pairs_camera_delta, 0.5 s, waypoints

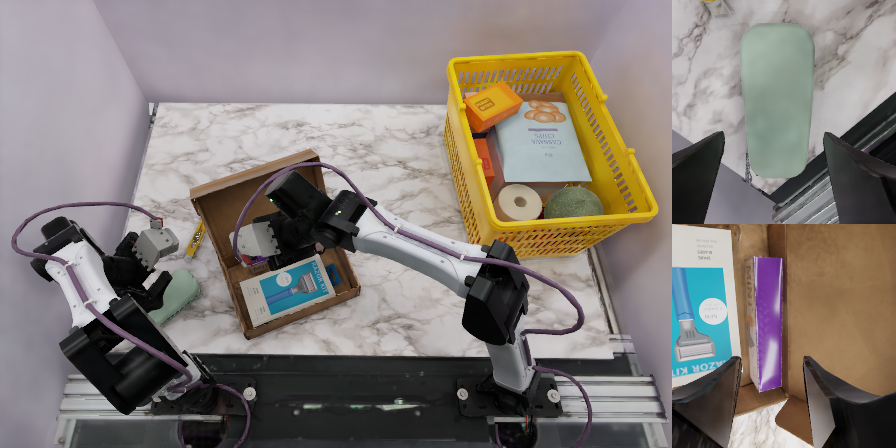R -107 33 907, -61 25 75, -34 -94 3, 48. L -378 130 926, 34 15 93, 68 64 -35, 80. Camera 983, 0 -48 -88

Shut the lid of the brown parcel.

R: position x=+9 y=-70 z=-62 rotation rx=+27.2 ry=+1.0 rz=+7.4 grip=+9 | L: position x=+0 y=+0 z=+0 rotation rx=+0.0 ry=-0.1 rz=+0.0 grip=+1
